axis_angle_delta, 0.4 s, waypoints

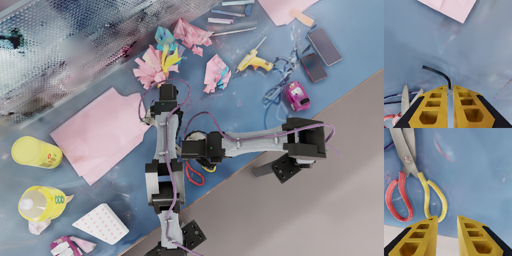R 187 -5 49, 2 1 -100, 29 -96 0, 22. L 350 48 24, -3 1 -100, 63 -77 -2, 4. Camera 116 125 1167, 17 -12 -98, -57 -82 0

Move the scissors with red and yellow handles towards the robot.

right position: -0.6 0.1 -0.4; rotation: -0.36 0.93 -0.06 1.8; gripper: 2.2
left position: 0.1 -0.1 0.1; rotation: 0.51 -0.62 0.59 0.6; gripper: 0.3
